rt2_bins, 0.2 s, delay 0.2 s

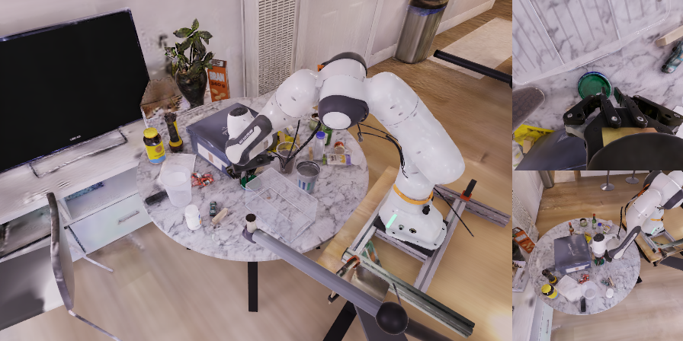R 583 167 44, -3 0 -100, 52 86 -2, 26. Camera -80 898 1074, 45 -55 -70, -78 -63 0

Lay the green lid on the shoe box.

0 128 128 124 128 128 128 180
